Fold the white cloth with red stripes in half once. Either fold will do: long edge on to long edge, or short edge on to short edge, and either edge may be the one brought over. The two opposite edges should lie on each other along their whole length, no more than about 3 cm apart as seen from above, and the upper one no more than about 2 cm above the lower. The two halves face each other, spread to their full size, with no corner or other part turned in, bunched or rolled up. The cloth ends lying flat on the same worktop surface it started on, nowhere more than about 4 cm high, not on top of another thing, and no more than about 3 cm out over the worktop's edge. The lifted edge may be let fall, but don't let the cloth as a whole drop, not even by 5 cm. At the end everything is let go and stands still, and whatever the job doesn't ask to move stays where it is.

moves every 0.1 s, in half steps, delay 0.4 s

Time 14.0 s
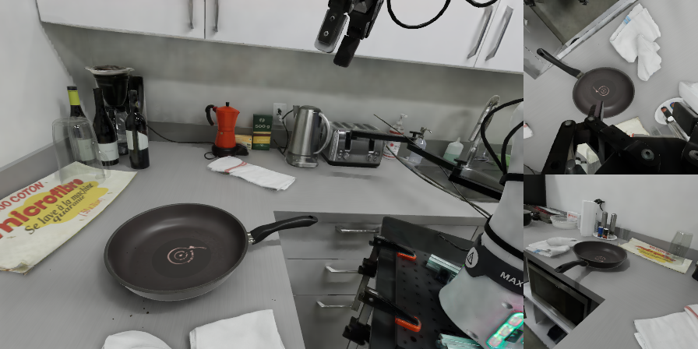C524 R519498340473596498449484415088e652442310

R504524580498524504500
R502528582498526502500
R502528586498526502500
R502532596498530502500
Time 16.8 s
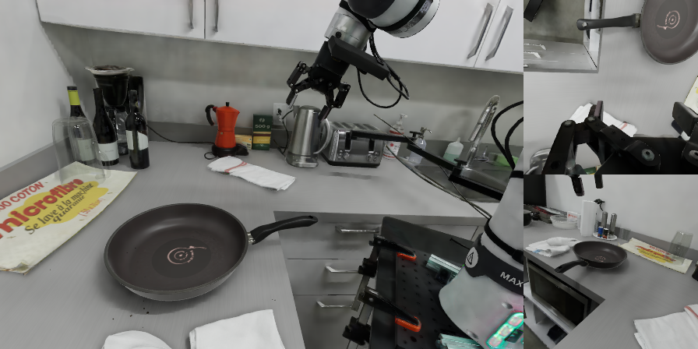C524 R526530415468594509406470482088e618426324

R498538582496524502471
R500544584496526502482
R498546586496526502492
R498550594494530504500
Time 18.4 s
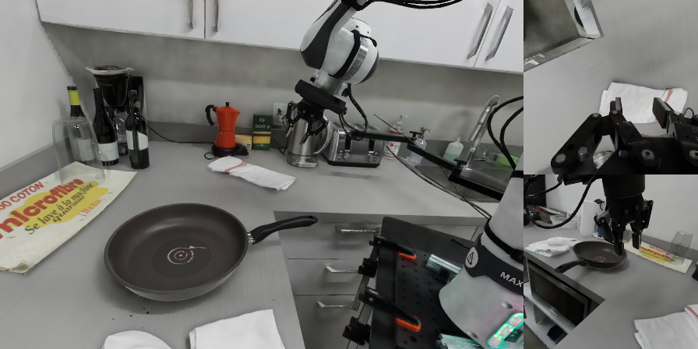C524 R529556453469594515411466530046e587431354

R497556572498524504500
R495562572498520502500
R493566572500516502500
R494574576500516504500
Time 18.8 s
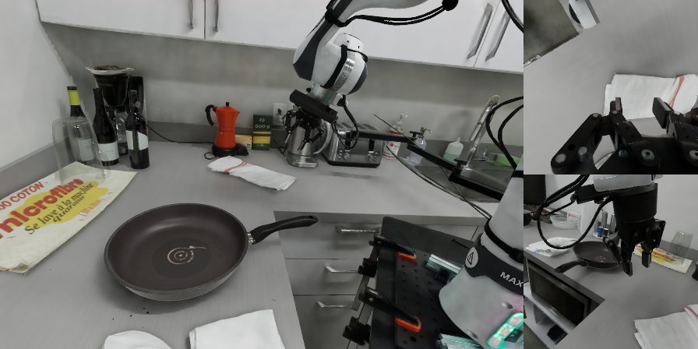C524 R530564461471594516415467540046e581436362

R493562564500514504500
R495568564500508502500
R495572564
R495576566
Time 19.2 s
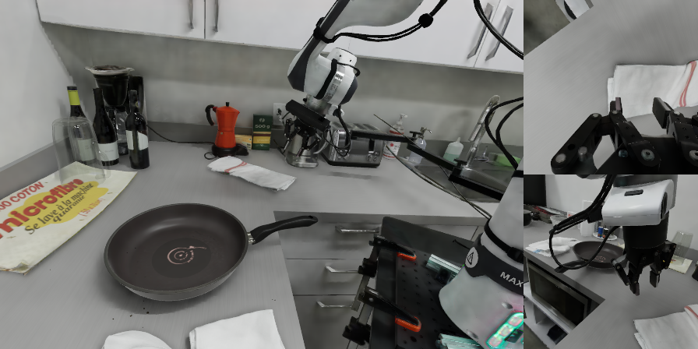C524 R531573469472594517418467548046e576443370

R495566558
R495564554
R492556546504500504500
R492548542504500504500
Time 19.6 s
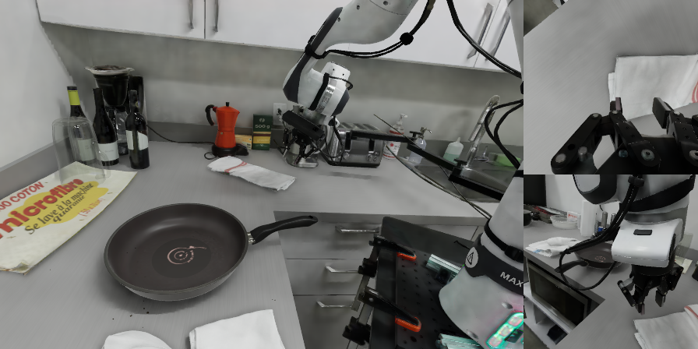C524 R531583475473595517420468551046e572450377

R492540538504500504500
R494534534504500504500
R493528530504500504500
R493524528504500504500
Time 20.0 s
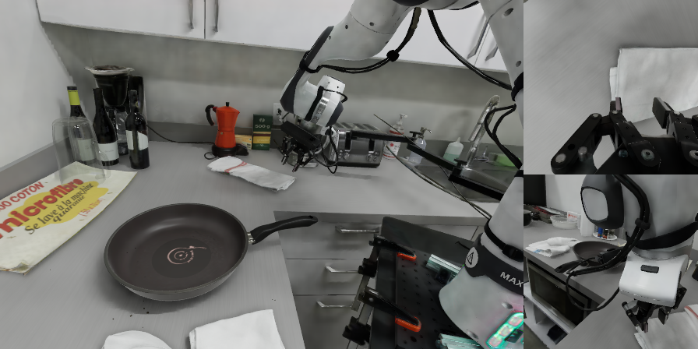C524 R532592479473595517420468551046e570457383

R495520526504500504500
R495520526504502504500
R495520526
R495516522
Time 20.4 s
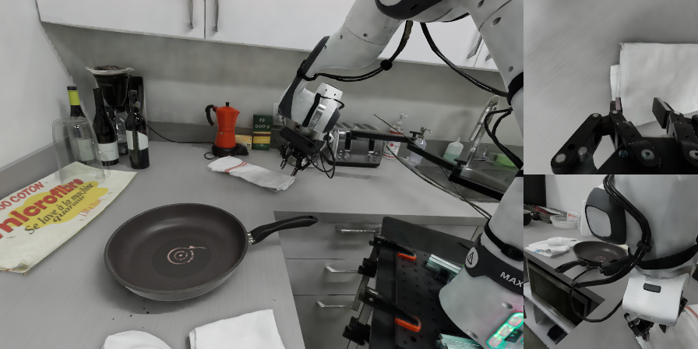C524 R532597482473595517420468551046e569461386

R495510520
R495504518
R495500518
R495500516
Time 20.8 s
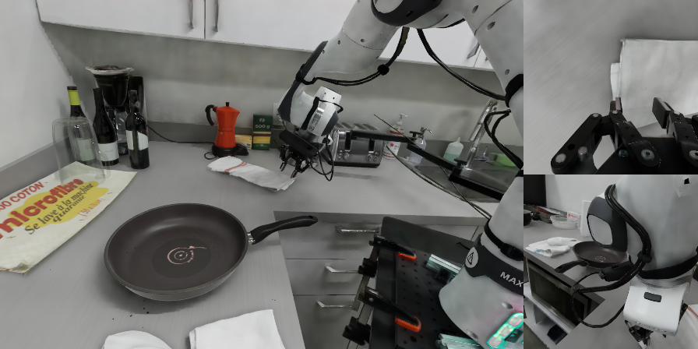C524 R532599483473595517420468551046e569463387

R497502514
R498502508
R500502504
hold
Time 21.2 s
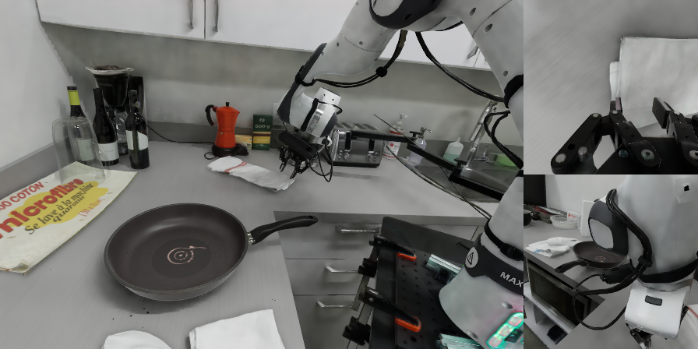C524 R531599484472594518421467551046e569464388

hold
hold
hold
hold
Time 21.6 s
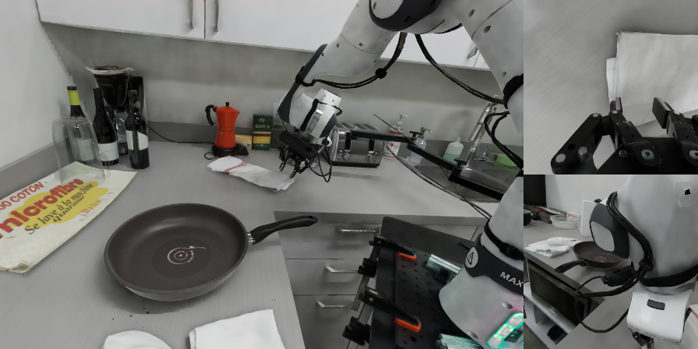C524 R531600485471594519421466551046e569465389

R504504498
R506510500
R510514500
R512518499
R512520499
R510518500
R510518502
R508518502500498500500
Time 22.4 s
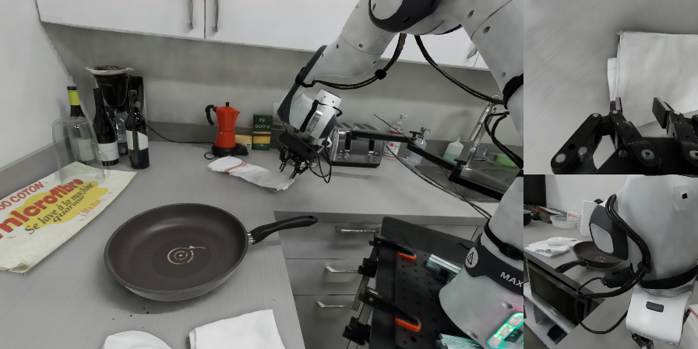C524 R532601485471594519421466551046e570465389

R508518502
R506516502
R502514502
R500512504
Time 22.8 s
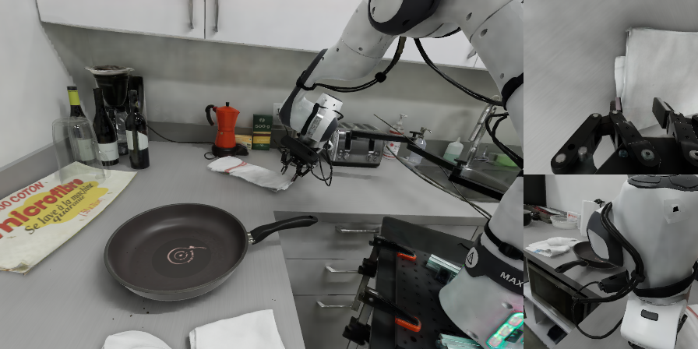C524 R534604485472594518421466551046e570467390

R498510504
R498510504
R500512502
R500512502
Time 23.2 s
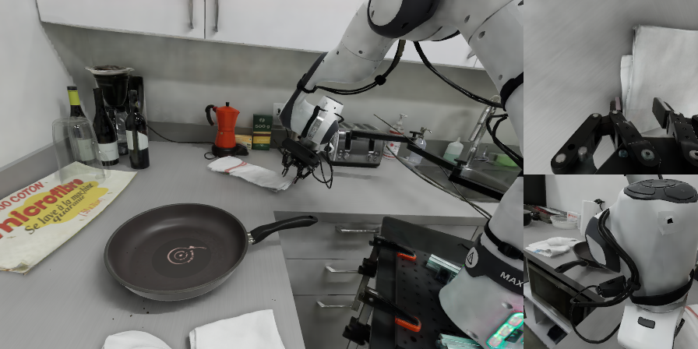C524 R534606485472594518420466550046e570468391

R500512502
R500512502
R500512502
R500512502
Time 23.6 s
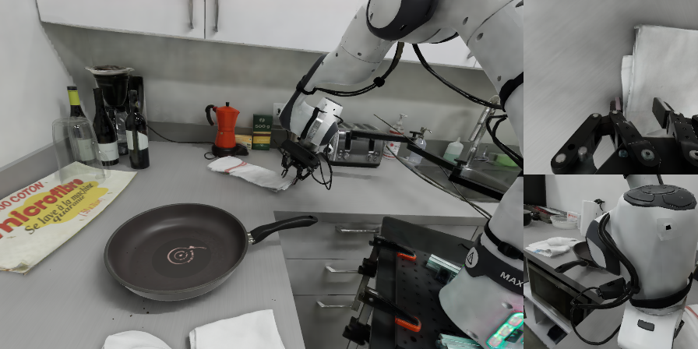C524 R534607485471594518420466550046e570469392

R500514502
R500516502
R500500500
hold
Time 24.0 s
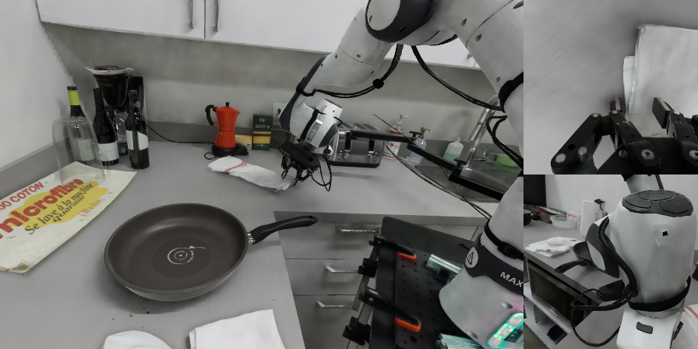C524 R534608485471594518421466550046e570470392

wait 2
R500496500
R500490500
R500490500
R500490498
R502492498
R502492496
R502492496
R502492496
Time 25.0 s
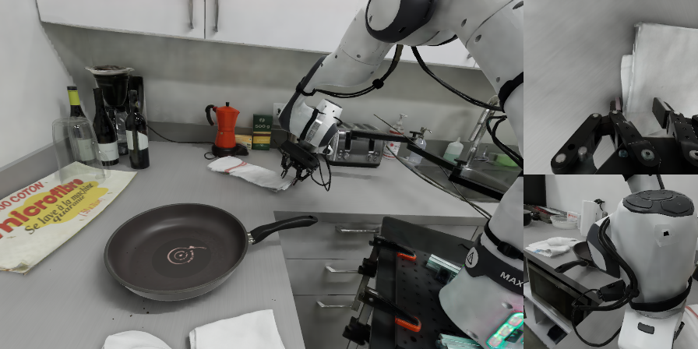C524 R534608486471594519421465550046e570470393

R502492496
R502494496
R502494496
R504496494
R504498494
R502500492
R502500490
R500500492
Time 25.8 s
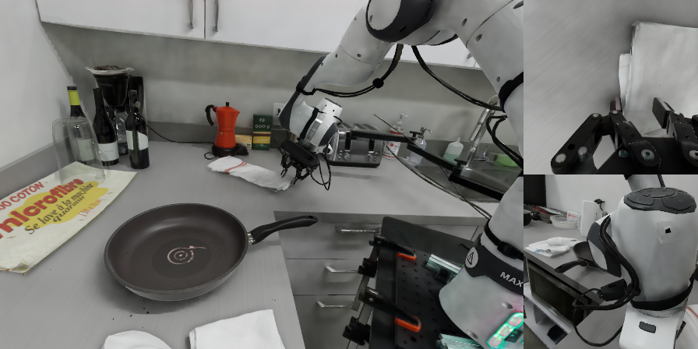C524 R534607486471594519421465550046e571469392

R500500494
hold
hold
hold
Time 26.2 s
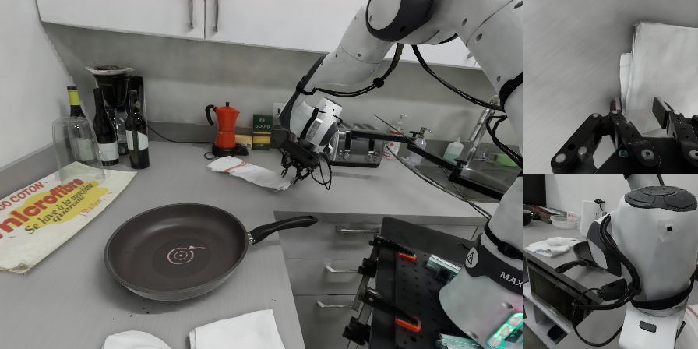C524 R534607486471594519420466550046e570469392

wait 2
R500500502500500500460
R500500502500500500460
R500500502500500500460
R500500502500500500468
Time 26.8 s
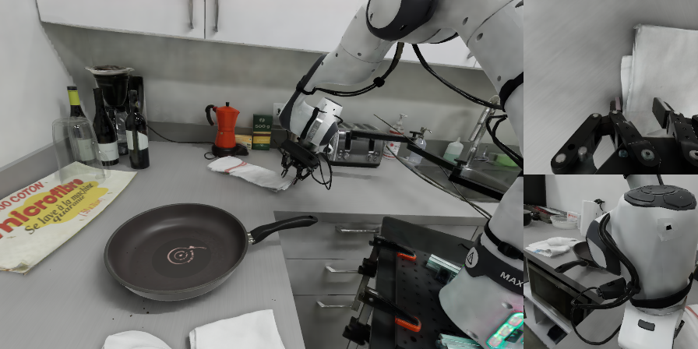C524 R534607485471594518420466550046e570469392

R500500502500500502478
R498500502500500502488
R498500500500500502491
R498500500500500502491
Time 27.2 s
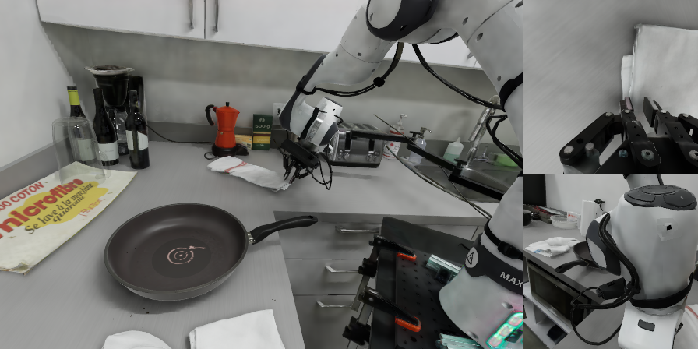C524 R534607485472594518420466550012e570469392

R498500500500500502491
hold
hold
hold
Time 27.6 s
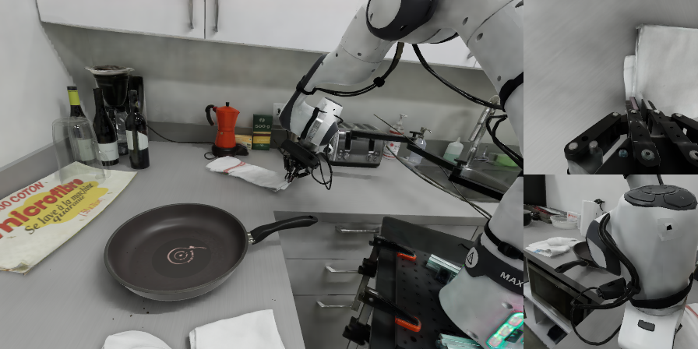C524 R534607485471594518421466550009e570469392

hold
hold
hold
hold
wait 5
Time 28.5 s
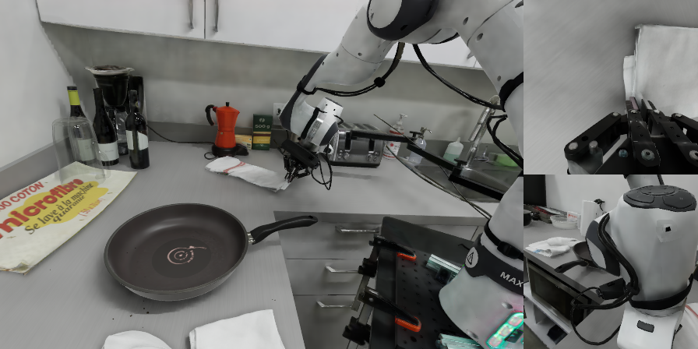C524 R534607485471594518421466551009e571469392

hold
hold
hold
hold
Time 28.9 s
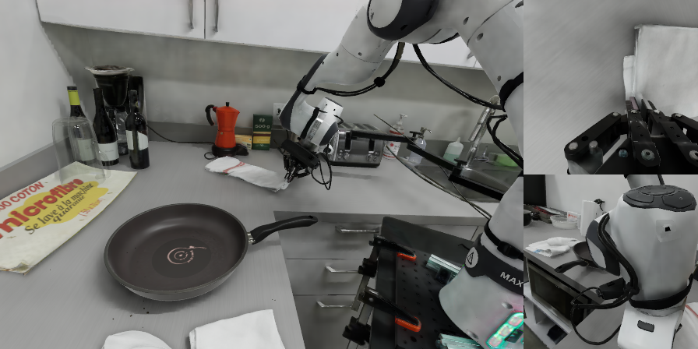C524 R534607485471594518421466550009e571468392

R508482498500500496491
R514466491500500494491
R527434477497500488491
R540408462493500484491
R551390444489502478491
R559384433485502477491
R561380427485504477491
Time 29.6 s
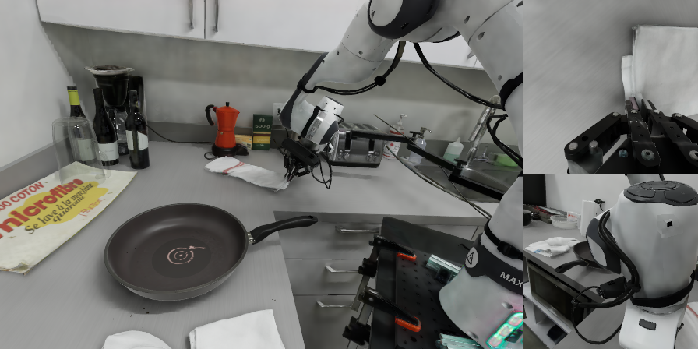C524 R534604486471594519420466549009e571466390

R559382429485504477491
R549378440487506481491
R538374450489506482491
R526410463493506486491
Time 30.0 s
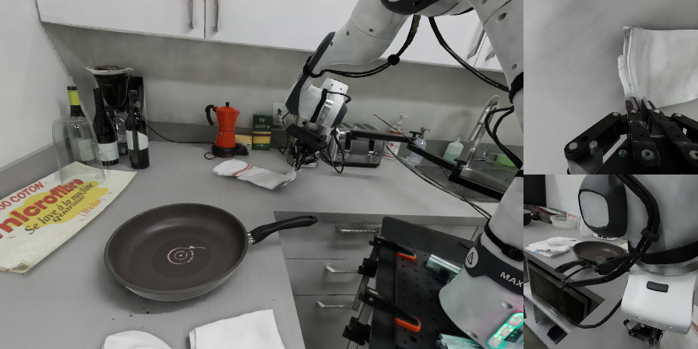C524 R541588481479597514417475549009e571455382

R517446473496506490491
R513480481498506492491
R511500487498506492491
R512506491498504492491
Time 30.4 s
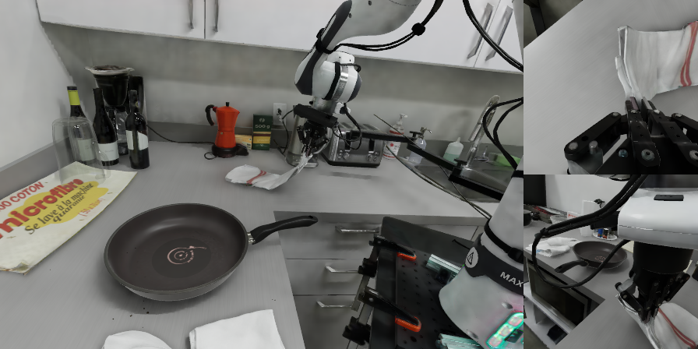C524 R546570475486599509415484550009e574445372

R510502496500504492491
R506500498500504494491
hold
hold
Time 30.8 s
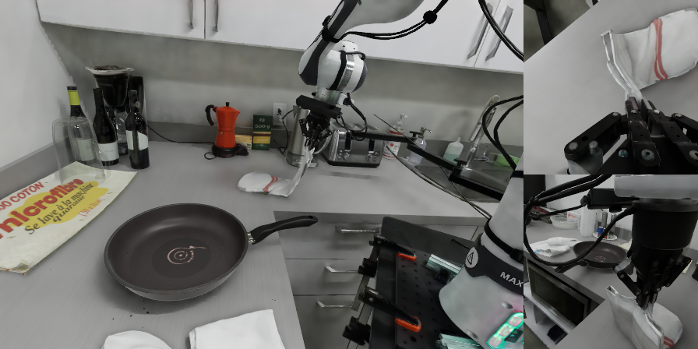C524 R547568473487599508415485551009e576442369

hold
hold
hold
hold
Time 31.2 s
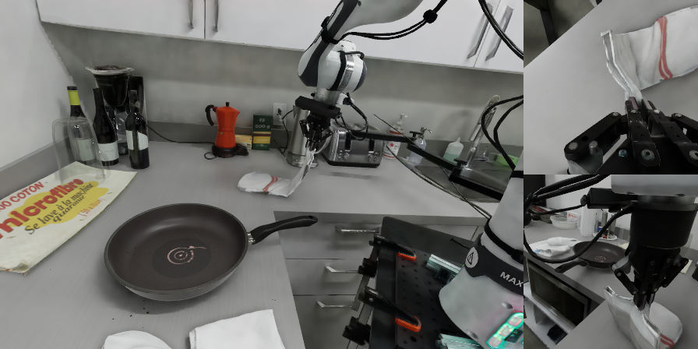C524 R547568472490599508416487553009e575442369

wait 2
R484490507498500500491
R471478513496500498491
R445476527496500496491
R424478540496498494491
R424488544498498494491
R418510552496498492491
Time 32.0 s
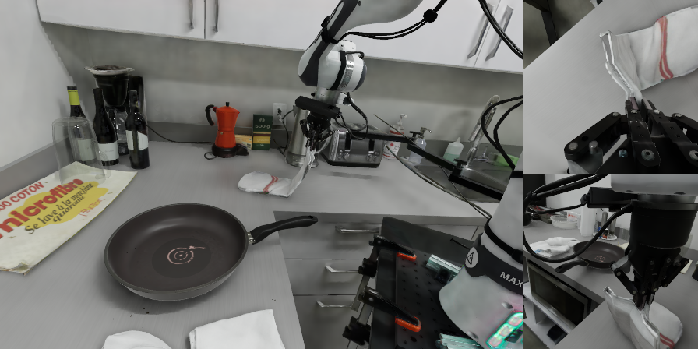C524 R547567472490599507416488553009e575442369

R418526556495498488491
R424532554493498488491
R421542558493498486491
R417548560493498486491
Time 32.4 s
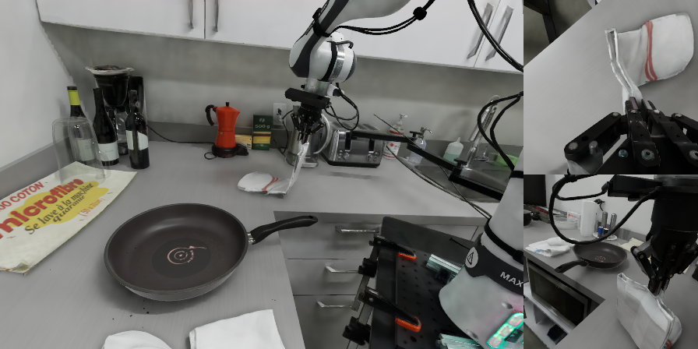C524 R537563475492600505415490552009e571445370

R425546558493498488491
R425558558493498488491
R430562555494500490491
R436564555496500492491
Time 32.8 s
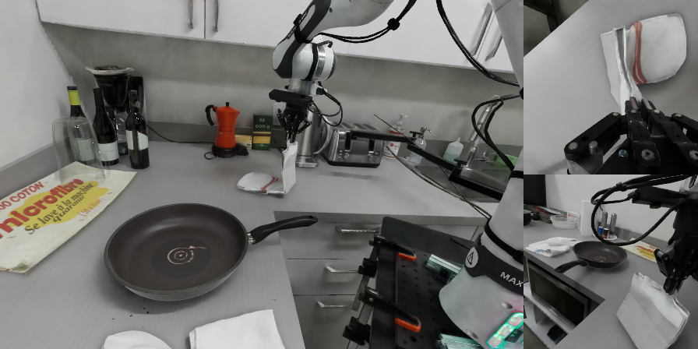C524 R527566480498600501414498552009e564454375

R454550546
R462546540498500498491
R470540533496500500491
R471536529496500500491
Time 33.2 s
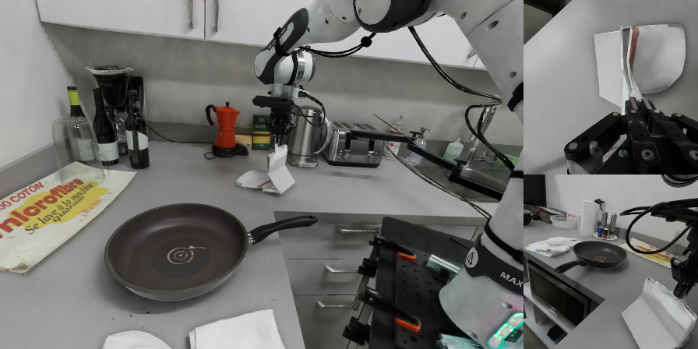C524 R518573485505600498414505551009e558466381

R473534527
R475530523
R475528521498500502491
R477526519
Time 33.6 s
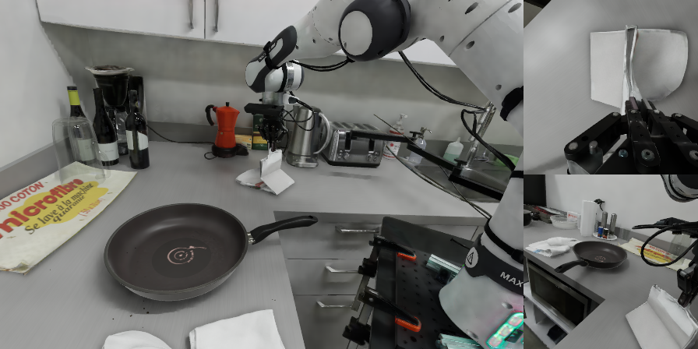C524 R514579488508600497414508551009e556476386

R479524517
R479524517498500502491
R483520515
R485516513
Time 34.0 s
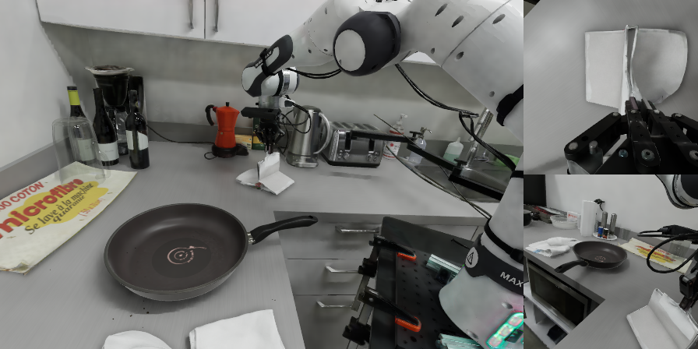C524 R512582490509600497414509551009e555481388

R487512513
R488508511
R490506508
R490506508498500506491
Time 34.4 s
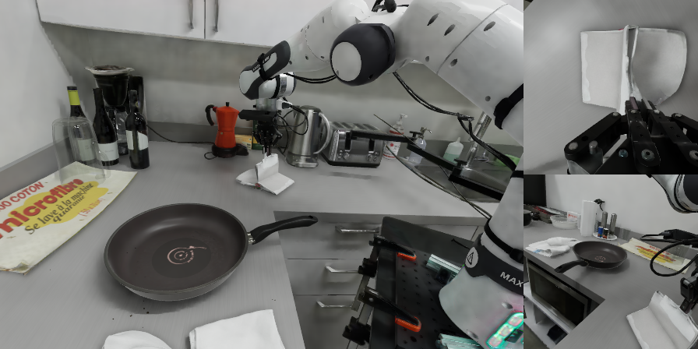C524 R511584491510599497414510551009e555485389

R494506506
R496504504
R498502502
hold
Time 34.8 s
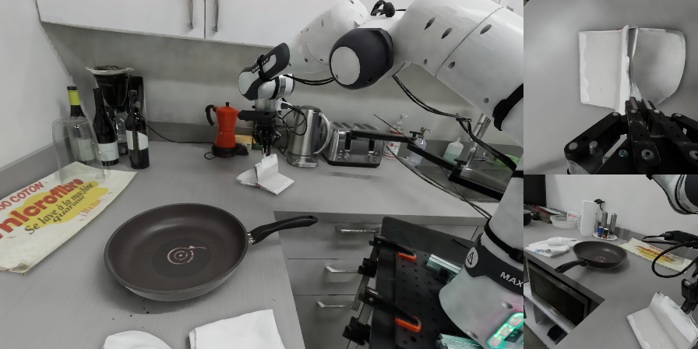C524 R510585492509600496414510551009e556487390

hold
hold
hold
hold
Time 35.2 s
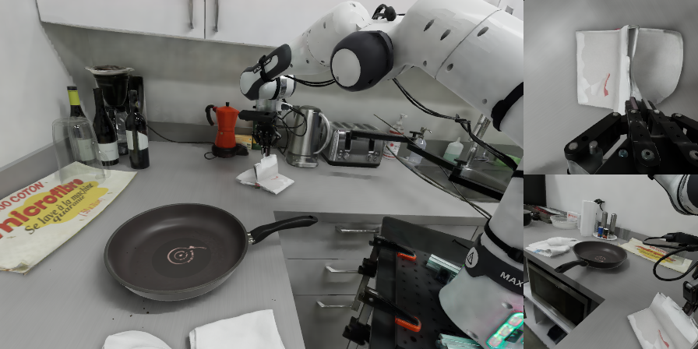C524 R510585492508600496414509551009e556488391

hold
R500500498500498498540
R500500498500498498540
R500500498500498500540
R500500500500500500540
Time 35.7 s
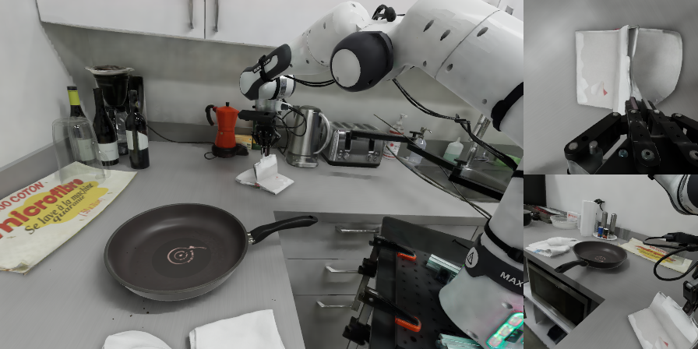C524 R510585492507600496414508551009e556488391

R500500500500500500530
R500500500500500500520
R500500500500500500510
hold
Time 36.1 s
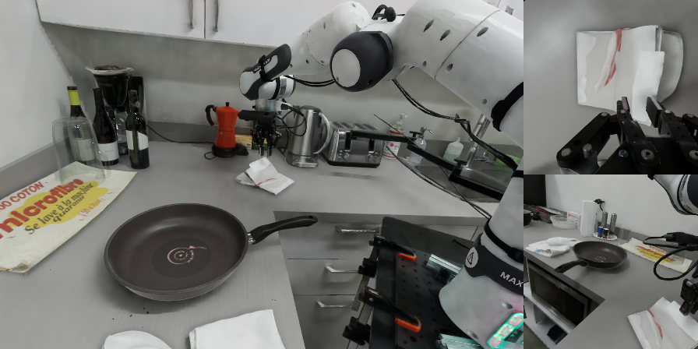C524 R510585492508600496414509551040e556488391

hold
hold
hold
hold
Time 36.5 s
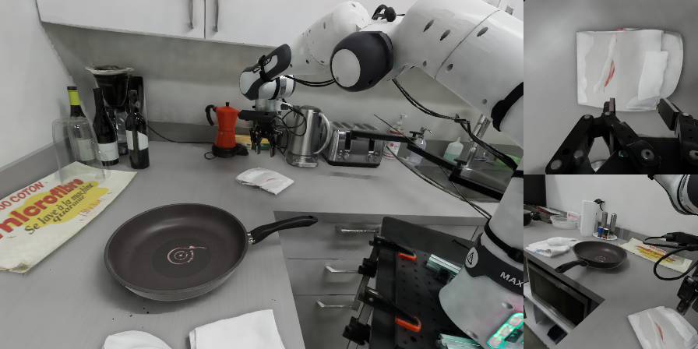C524 R510585492508600496414509551060e556487391

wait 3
R500496500
R504486496502500502500
R508476492502500506500
R519456479504500510500
R531438469509500516500
R546428452509502520500
R557424435507502520500
R549444436503502516500
R533466442501502512500
